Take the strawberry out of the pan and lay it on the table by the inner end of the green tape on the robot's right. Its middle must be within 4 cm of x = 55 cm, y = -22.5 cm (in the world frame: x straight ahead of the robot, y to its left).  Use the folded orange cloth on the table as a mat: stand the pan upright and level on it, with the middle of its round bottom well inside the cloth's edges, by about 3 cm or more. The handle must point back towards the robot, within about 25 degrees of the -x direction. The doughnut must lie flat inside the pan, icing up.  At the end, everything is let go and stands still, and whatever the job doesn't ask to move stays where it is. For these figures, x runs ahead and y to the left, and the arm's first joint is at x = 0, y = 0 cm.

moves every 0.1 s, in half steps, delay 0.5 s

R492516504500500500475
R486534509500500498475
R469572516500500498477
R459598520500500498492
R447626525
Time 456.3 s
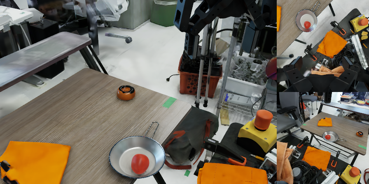C534 R532548345499600500597501523085

R445632527
R443638527
R443638527
R445638527
R445638527
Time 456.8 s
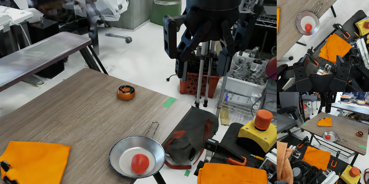C534 R526561349499600500597500523060

R449632523
R451624521
R465594514
R474568509
R490534503
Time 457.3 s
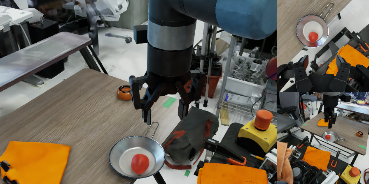C534 R512590356499600500597501523060

R496516498
R502504496
R502504496
R502502496
R502502496
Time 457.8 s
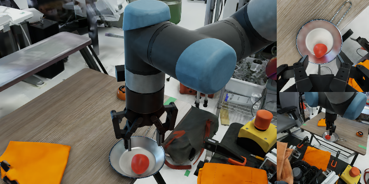C534 R503612361500600500597500523060

R502502498
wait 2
R498514498
R496528500
R494546500
R494554500
R496552498
R498542500
R500526500
R500516500
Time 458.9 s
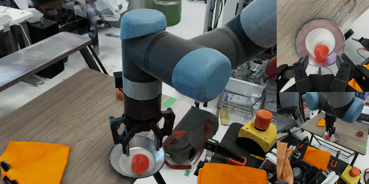C534 R502616361500600500597500523060

R502506500
hold
hold
hold
hold
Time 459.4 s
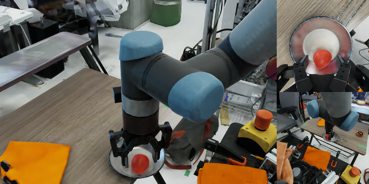C534 R502625361500600500597500523060

R500500500500500500460
R500500500500500500460
R500498500500500500460
R500498500500500500460
R500498500500500500462
R500498500500500500462
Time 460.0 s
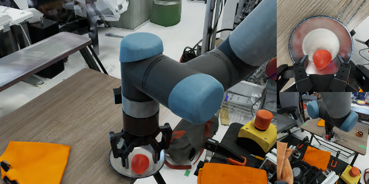C534 R502626361500600500597500523059

R500488500500500500463
R500478500
R500456502
R498442504
R506436530502504502490
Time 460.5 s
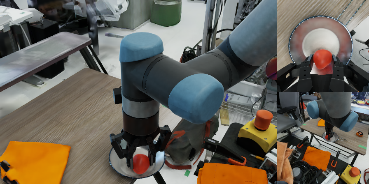C534 R502625361500600500597500523038

R511440553502508502490
R525458597500514500490
R531472620500518500490
R540490642500522500490
R540496644502522500490
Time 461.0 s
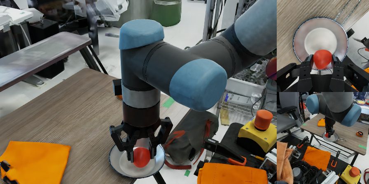C534 R502618361500600499597500523038

R542500648500522500490
R542500648500522500490
R540512642500520500490
R538524636500520500490
R530540605500516500490
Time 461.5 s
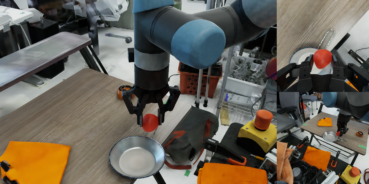C534 R509611384500600500599500511038

R522548579500512500490
R510552537
R505550518
R500540502
R500532502
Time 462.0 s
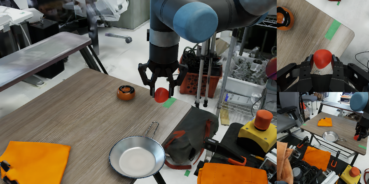C534 R518614416500600500600500495038

R500518502
R500512500
R502506500500500500525
R502504500500500500525
R500502500500500500525
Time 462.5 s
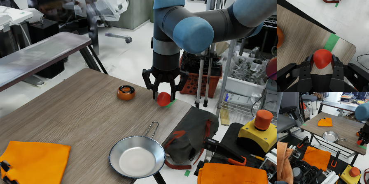C534 R520624423500600500600500491038

R500502500500500500518
R500502500500500500505
hold
hold
R500488500
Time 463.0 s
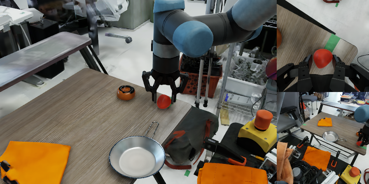C534 R520626423500600500600500491051

R500478500
R500454500
R500440502
R493430480500506502488
R486436457500514502488
R471458411502524502489
R463480382502532500500
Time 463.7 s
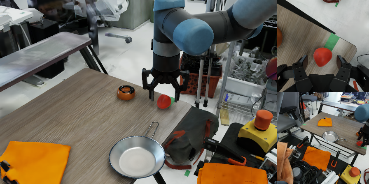C534 R520624422501600500600499491062

R458504360502534500500
R458514364500536500500
R466518394500526500500
R474514423500520500500
R486506465502508502500
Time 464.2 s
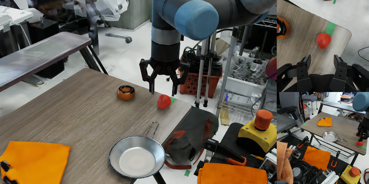C534 R517613412500600500598500481050

R493500484
R498494500
R498494500
R498494500
R498496500
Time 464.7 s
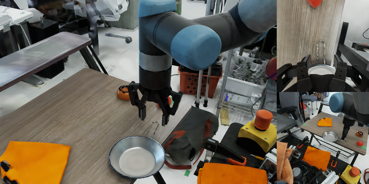C534 R510617388501600499592499460050

hold
hold
hold
hold
R498510498
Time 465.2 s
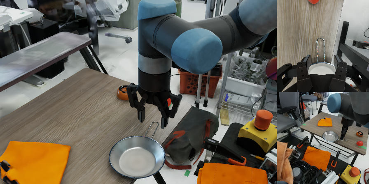C534 R510617387500600500591500459050

R496520498500498500500
R496536498
R496544498498496498500
R498544498
R498536498
R500524500
R502516500
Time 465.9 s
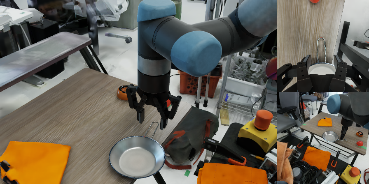C534 R509618387499600500592501460050

R502510498
R502508498
R502508498
R502506498
R502506498
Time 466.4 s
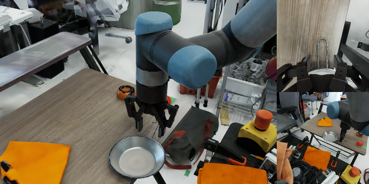C534 R508625387500600500592500461050

R502504500
R502504500
hold
hold
hold
hold
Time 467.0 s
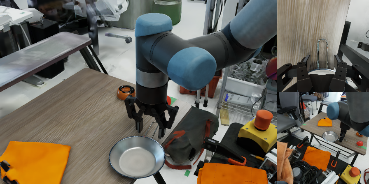C534 R508626387500600500592500461050

R500500500500500500460
R500498500500500500460
R500498500500500500460
R500498500500500500468
R500496502502500500479
R500496502502500500479
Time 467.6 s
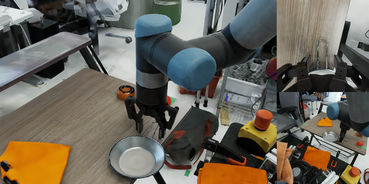C534 R508626387500600499592500461049

R500486500500500502479
R498478500
R498458500500502500490
R498448500
R492438492502518500490
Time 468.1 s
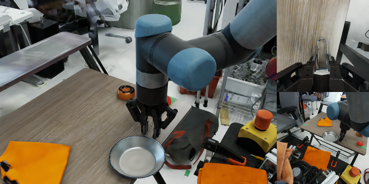C534 R509626387500600500592499461022

R483440487502534502490
R470454472502558502490
R460470460500570500490
R449486447500580500490
R443492441500582500490
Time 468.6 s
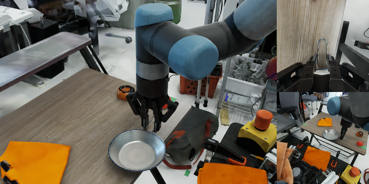C534 R509619386501600499591499460022

R434496436502582502490
R428496432502582502490
R418496428500582500490
R412498425500584500490
R402502423500584500490
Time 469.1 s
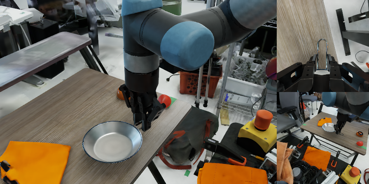C534 R501612378501600499562499421022

R396508424500584500490
R392516430500578500490
R392522434500574500490
R415522451500554500490
R436516465500538500490
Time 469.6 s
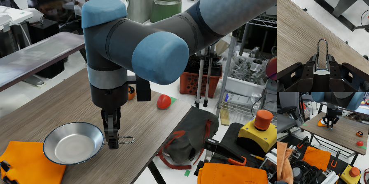C534 R484611363500600500500500400022

R469508486500516500490
R486504493500508500490
hold
hold
hold
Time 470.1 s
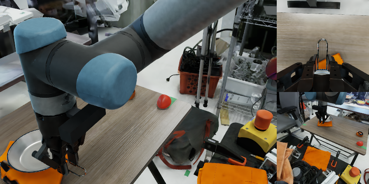C534 R463615349500600500447500415022

hold
R498508498
R498514498
R498522498
R500526498
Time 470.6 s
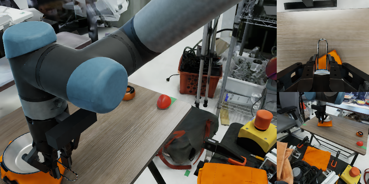C534 R460616347500600500442500418022

R500526498
R502522498
R502514498
R502510498
R500504498500500500524
R500502498500500500524
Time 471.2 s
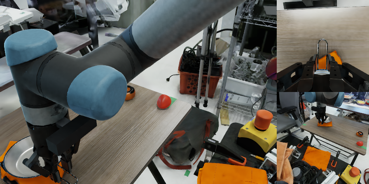C534 R460619347500600500442500418022

R500500498500500500524
R502500498500498500515
R500500500
R500500500
hold
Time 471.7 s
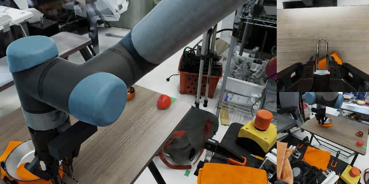C534 R460622347500600500442500418026

hold
hold
R500490500
R500480500
R500460500
